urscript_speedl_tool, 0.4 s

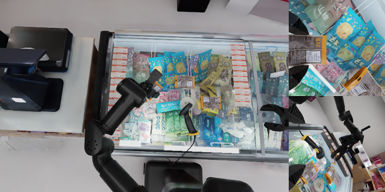R 550 886 124, -97 19 12, 19 45 87, 86. L 46 1071 310, 29 91 30, 74 -2 -67, 66. Camera 1078, 0 97 24, 100 0 0

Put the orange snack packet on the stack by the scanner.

speedl(in_tool([0.000, 0.000, 0.000, 0.00, 0.00, 0.00]), a=5) # right
rq_move(23) # right
speedl(in_tool([0.035, 0.010, -0.066, 0.00, 0.00, 0.02]), a=5) # left
rq_move(104) # left
